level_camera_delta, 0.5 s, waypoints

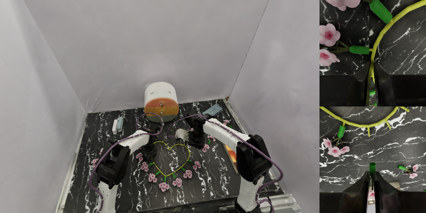R 199 796 445, -10 99 7, 13 -5 99, 9. L -75 877 419, -6 99 12, 88 0 47, 5. Camera 892, -2 72 70, 100 3 0

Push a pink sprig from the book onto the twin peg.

R500558497493495493491 L500500500500500500495
